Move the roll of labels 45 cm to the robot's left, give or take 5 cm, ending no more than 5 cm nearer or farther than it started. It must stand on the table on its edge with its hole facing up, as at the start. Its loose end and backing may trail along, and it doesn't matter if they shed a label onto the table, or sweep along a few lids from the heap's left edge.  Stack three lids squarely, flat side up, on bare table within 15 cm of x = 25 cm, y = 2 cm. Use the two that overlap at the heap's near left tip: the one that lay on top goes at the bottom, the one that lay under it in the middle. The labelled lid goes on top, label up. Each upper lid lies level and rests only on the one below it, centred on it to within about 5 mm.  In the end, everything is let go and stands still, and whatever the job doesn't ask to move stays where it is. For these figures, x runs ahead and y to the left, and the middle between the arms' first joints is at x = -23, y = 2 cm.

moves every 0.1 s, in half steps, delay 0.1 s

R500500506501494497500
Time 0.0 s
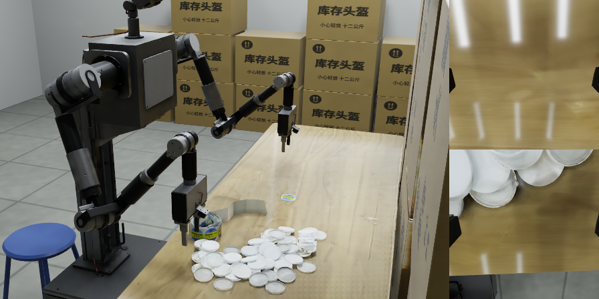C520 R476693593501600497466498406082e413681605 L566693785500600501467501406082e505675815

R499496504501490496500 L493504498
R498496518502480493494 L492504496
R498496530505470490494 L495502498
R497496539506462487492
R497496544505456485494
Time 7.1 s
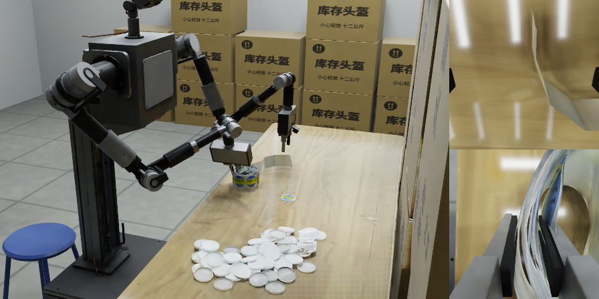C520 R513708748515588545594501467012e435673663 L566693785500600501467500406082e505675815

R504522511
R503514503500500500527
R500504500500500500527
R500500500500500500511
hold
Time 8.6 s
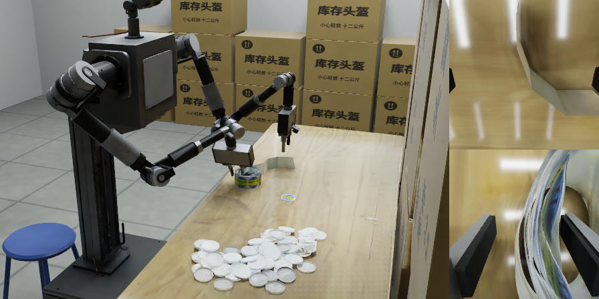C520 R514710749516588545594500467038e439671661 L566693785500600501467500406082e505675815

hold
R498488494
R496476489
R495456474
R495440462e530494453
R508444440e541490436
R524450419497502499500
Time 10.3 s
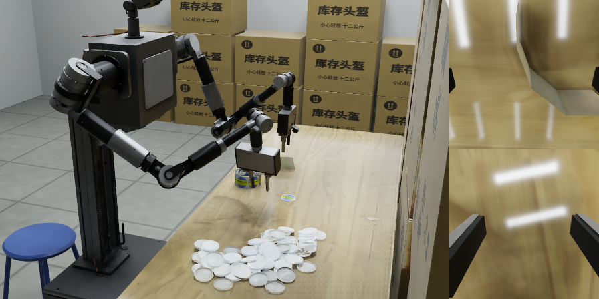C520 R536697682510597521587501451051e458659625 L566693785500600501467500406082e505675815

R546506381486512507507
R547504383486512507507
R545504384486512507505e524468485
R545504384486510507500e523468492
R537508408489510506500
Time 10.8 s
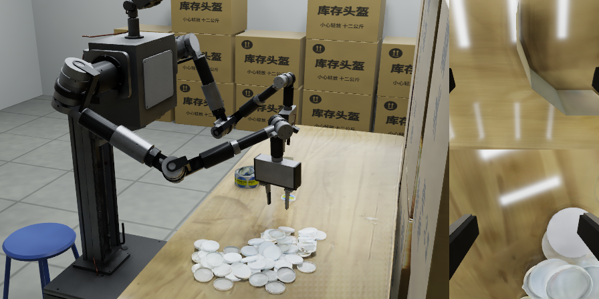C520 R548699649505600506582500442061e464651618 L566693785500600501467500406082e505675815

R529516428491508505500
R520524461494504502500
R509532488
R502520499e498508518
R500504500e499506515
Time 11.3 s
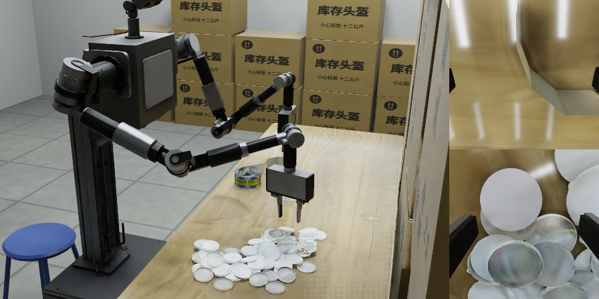C520 R554704637504600500579497439061e467647617 L566693785500600501467500406082e505675815

hold
hold
hold
R496506506498500501500
R493514511
R493528517496500501500
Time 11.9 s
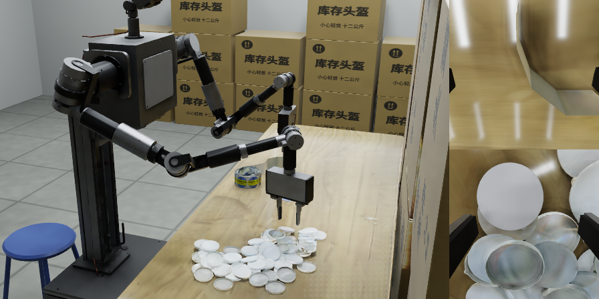C520 R553705639503600501579498439061e466649619 L566693785500600501467500406082e505675815

R492538520
R495538517e490520525
R499538509e490516525
R498520507
R497504503
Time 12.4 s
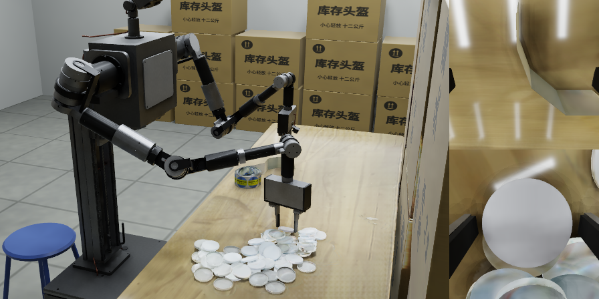C520 R552714642503600499579497439061e465652623 L566693785500600501467500406082e505675815

hold
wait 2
R502500499497500499495
R500500500497500499495
R500500500500500500491
R500500500500500500491
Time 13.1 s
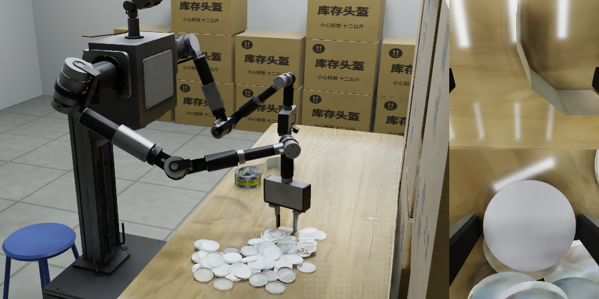C520 R552713642503600498579496439054e465652623 L566693785500600501467500406082e505675815

R500500500500500500491
R499500498500500500495
R500500500500500500495
R503492501500500500495
R501484504500500500505
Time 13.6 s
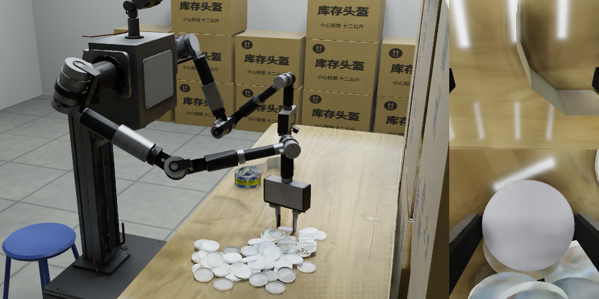C520 R552713642503600498579497439054e465652624 L566693785500600501467500406082e505675815

R502474518
R503466533
R500474559503500497500
R496484582507500495500
R495502591519498489500
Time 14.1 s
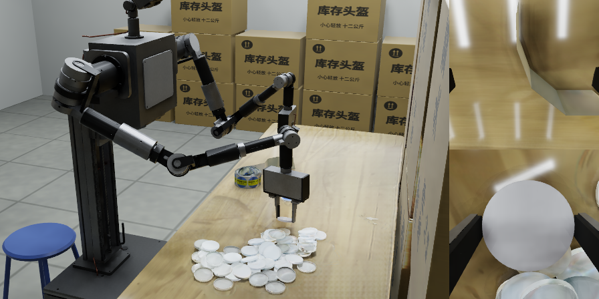C520 R552706654505600500579496439054e464653628 L566693785500600501467500406082e505675815

R498518594529498481500e453556528
R496528572528500484500e450556520
R492534556523500487500
R496530525512500493500
R496530506
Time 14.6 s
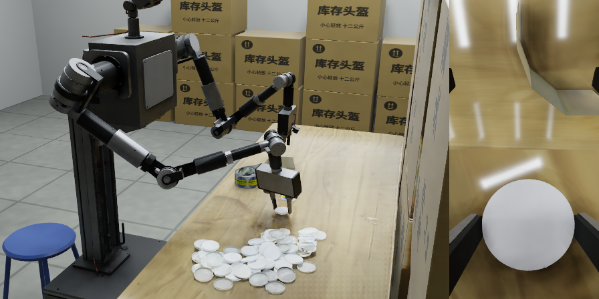C520 R551713673518596522580499439054e456662633 L566693785500600501467500406082e505675815

R498518501500500500514
R498506501500500500510
hold
hold
hold
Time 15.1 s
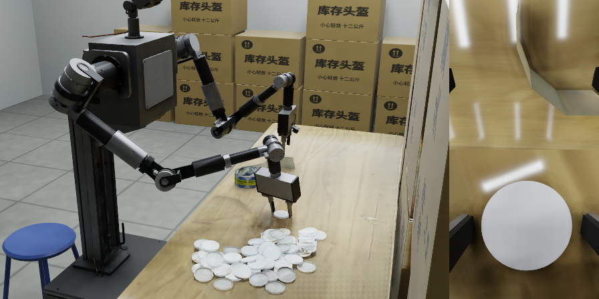C520 R552715673518596522579499439064e455663633 L566693785500600501467500406082e505675815

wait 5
R499490498
R499482498
R499472479498500501500
R497464461
R495462427495500504500
R493464403493500505500
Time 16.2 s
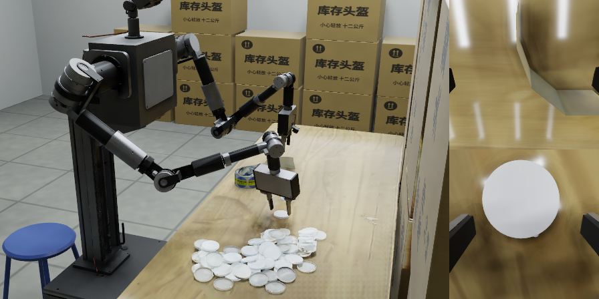C520 R549709665515597521580500440064e456662629 L566693785500600501467500406082e505675815

R492468395493502505500
R493470392493502505500
R494482413495500504500
R495496434495500504500
R498514465
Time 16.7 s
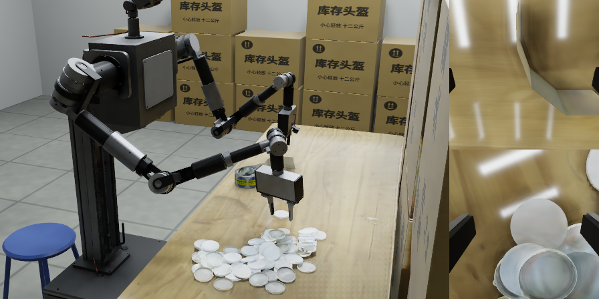C520 R548702641512598515580500439064e457659617 L566693785500600501467500406082e505675815

R503528490
R499518498
R498504501
hold
hold
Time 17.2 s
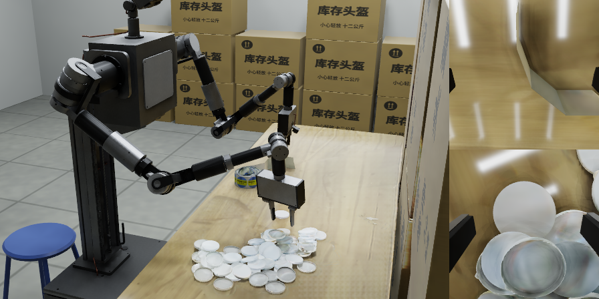C520 R549705639512598515579499439064e456660616 L566693785500600501467500406082e505675815

R499506498493500498500
R497514497485502495500
R496528501485502493500
R497540503483500493500
R498538505490500497500
R498536505
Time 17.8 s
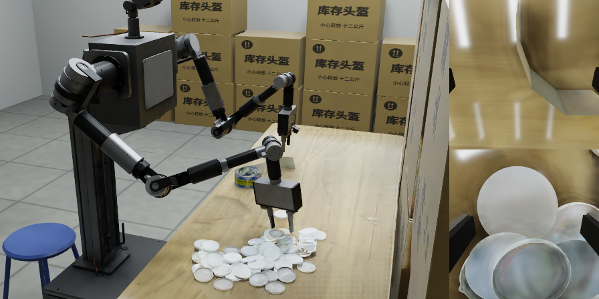C520 R548712637517599501579487439064e453663616 L566693785500600501467500406082e505675815

R499518504
R499504503
hold
hold
R503500503
R506500506
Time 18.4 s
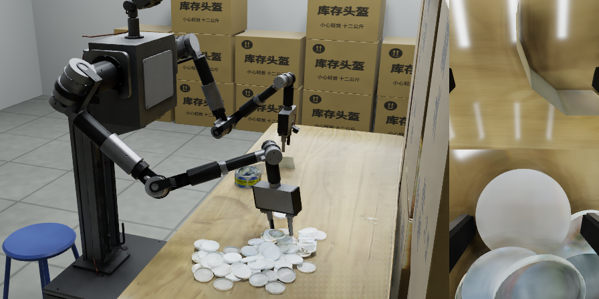C520 R548715638517599501578487439064e452664617 L566693785500600501467500406082e505675815

R505500507500500500495
R501500504500500500495
R500500500500500500491
R500500500500500500491
R500500500500500500491
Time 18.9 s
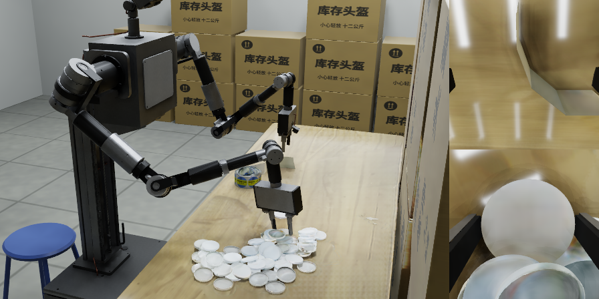C520 R549715639517599501578487439054e453663618 L566693785500600501467500406082e505675815

R500502500500500500491
R500500500500500500491
R500500500500500500505
hold
R503498503
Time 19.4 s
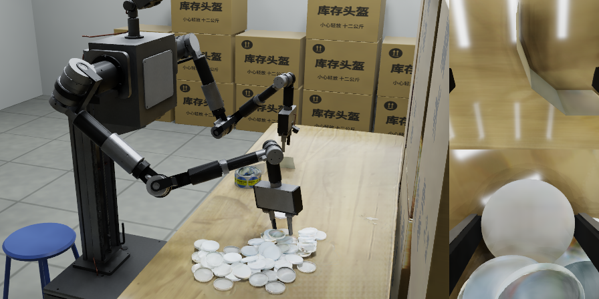C520 R549715639517599501578487439054e453663618 L566693785500600501467500406082e505675815

R505498507
R512494515
R516488522
R517480534500506500500
R514476546502510499500
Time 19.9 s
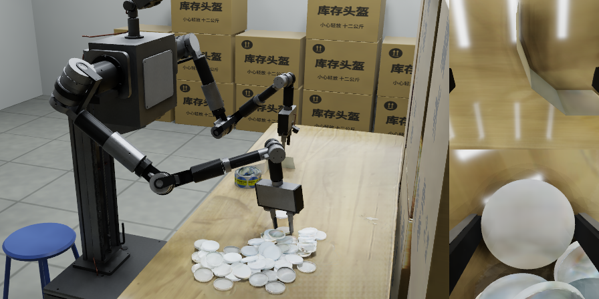C520 R551714644516599501577489437054e455662623 L566693785500600501467500406082e505675815

R505482566506524500500
R493490581508538499500
R485496593511542500500
R479502595513546500500
R480504592513546500500
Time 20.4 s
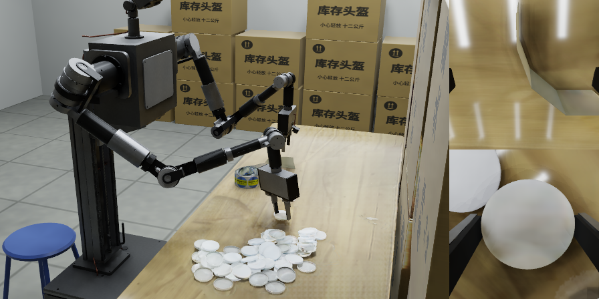C520 R550711664518598502550493414054e457661635 L566693785500600501467500406082e505675815

R481504588511542500500
R486502562506528500500
R490500542504518501500
R500502513504510501500e506496487
R508504493e513494470
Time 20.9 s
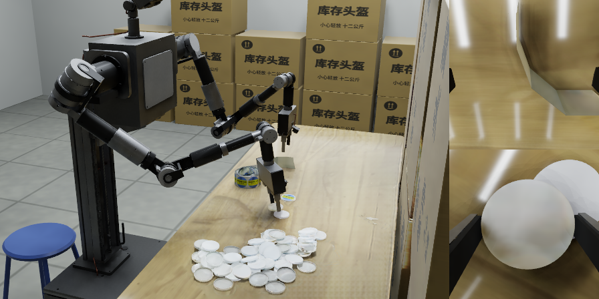C520 R545712682518598507527502404054e454663645 L566693785500600501467500406082e505675815

R512506479
R512506481
R507504489
hold
hold
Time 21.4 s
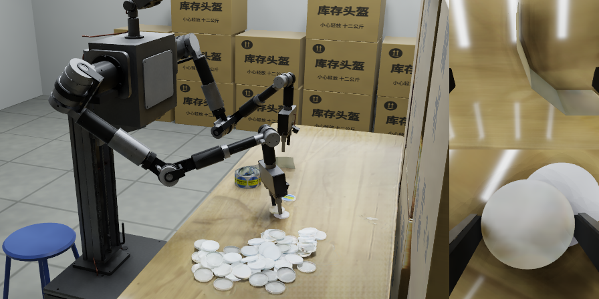C520 R548713677518598505527500404054e456662642 L566693785500600501467500406082e505675815

hold
R507500491
R515500484
R519500481
R519500481
R510500488498500501514
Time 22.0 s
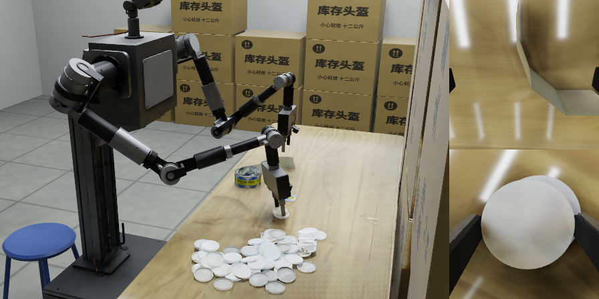C520 R551713673518598505527500404054e457661641 L566693785500600501467500406082e505675815

R503500497500500500510e506496487
Re502498489
hold
hold
hold
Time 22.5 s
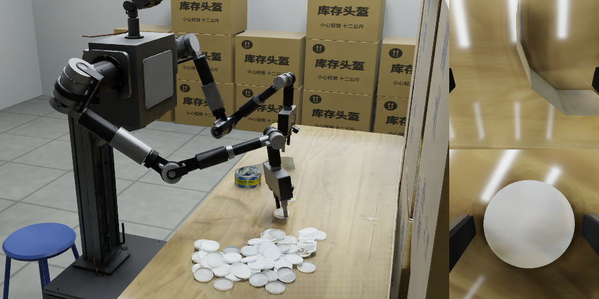C520 R552713673517598506527501404064e458660639 L566693785500600501467500406082e505675815

hold
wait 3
R500490500 L500500487500504500500
R500482500 L499504475499506498500
R491462488 L500508447497512497500
R482444479 L496510425496518495500
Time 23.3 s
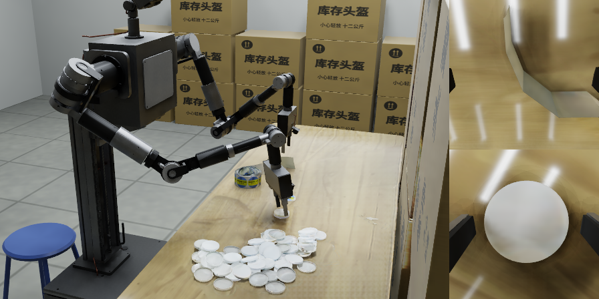C520 R550709672517598505527500404064e458660637 L566694780501600500462500407082e505675812

R468434458 L494512402496522495500
R453432440 L493514386496526495500
R445444424 L493514381495528493500
R439462414 L493516381495528493500
R437472408 L495516379495528493494
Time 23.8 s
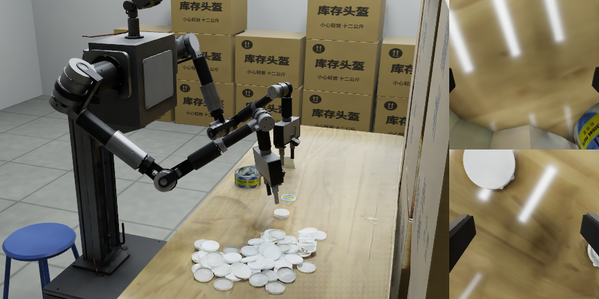C520 R538692655518598505527500404064e454663625 L564699750506600494441499419082e505674802

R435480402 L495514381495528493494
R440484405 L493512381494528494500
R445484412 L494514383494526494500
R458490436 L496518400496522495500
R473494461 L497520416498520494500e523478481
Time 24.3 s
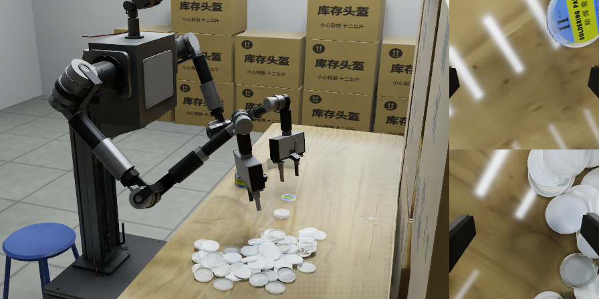C520 R523688632518598505526500404064e444668611 L563703719510599488423500436077e507670791

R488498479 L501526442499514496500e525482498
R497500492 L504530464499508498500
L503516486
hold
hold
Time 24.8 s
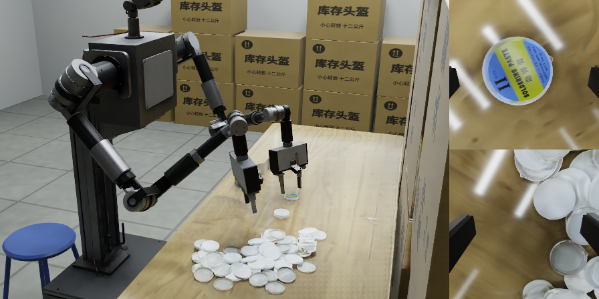C520 R522687631518598505527500404064e442669608 L564708710511598486419501442077e510667789

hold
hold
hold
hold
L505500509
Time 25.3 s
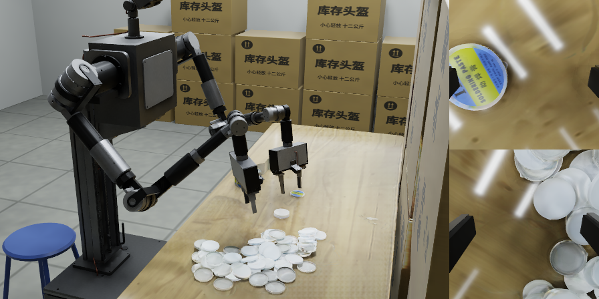C520 R522687631518598505527500404064e442669608 L564708710511598486419501442077e510667789

L511500517
L519498529
L528498541e522496537
L523500534e521494535
L518500526
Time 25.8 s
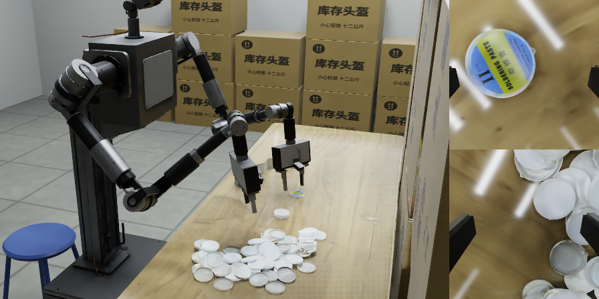C520 R522687631518598505527500404064e442669608 L569708718511598486419501442077e512667794

L509500514
hold
hold
hold
L502506499
L504512499500498500500
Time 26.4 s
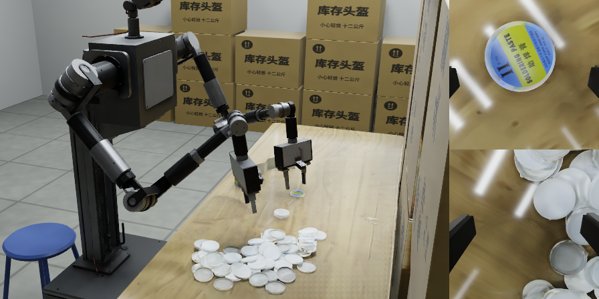C520 R522687631518598505527500404064e442669608 L570708718511598485418500442077e514667796

L506522498
L505530496
L504530494
L505528496
L502516499
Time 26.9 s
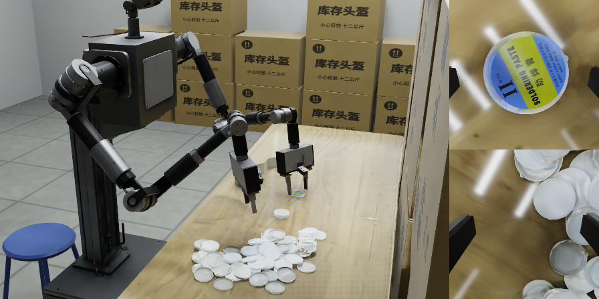C520 R522687631518598505527500404064e442669608 L572714717511598485419500441077e513667796

L500504500
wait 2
L500502500
hold
L500502500500500500495
L500502500500500500495
L500500500500500500491
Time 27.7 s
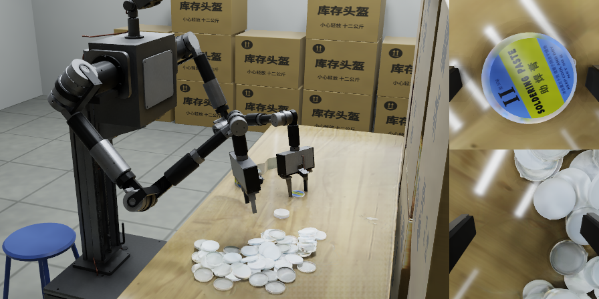C520 R522687631518598505527500404064e442669608 L572715718511598486419500441073e513667796

L500500500500500500491
L500502500500500500491
L500500500500500500491
L500500500500500500491
L500500500500500500491
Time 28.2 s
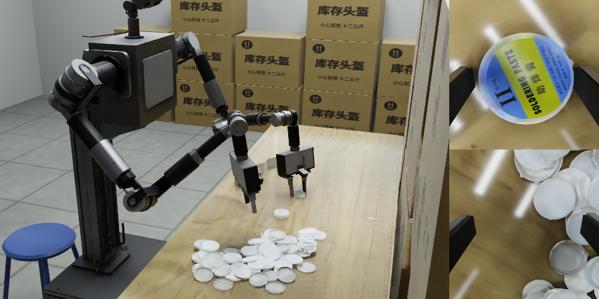C520 R522687631518598505527500404064e442669608 L572715717511598486419500441054e513667796

L500500500500500500491
L500500500500500500491
L500500500500500500495
L500500500500500500495
L500492500500500500495
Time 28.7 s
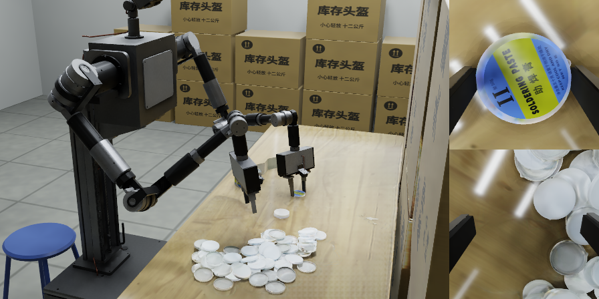C520 R522687631518598505527500404064e442669608 L572715717511598486419500441053e513667796

L500484500500500500505
L489478483
L481472464
L467480438
L453490417e499482451
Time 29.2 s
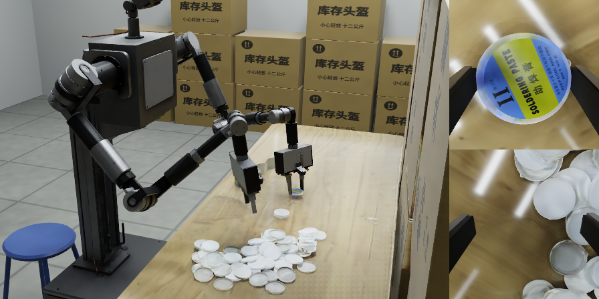C520 R522687631518598505527500404064e442669608 L568711711511598486419501441053e513666790

L446494409e503478448
L448494408
L447494406
L445494405
L447496411e504462446
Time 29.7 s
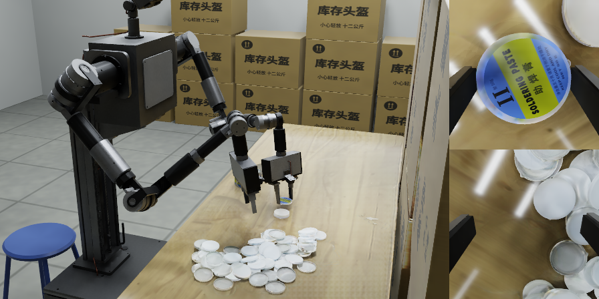C520 R522687631518598505527500404064e442669608 L553710685511598486419500441053e511660775

L451498416e511456449
L466496440
L478498463
L498498482
L513504502e524484506
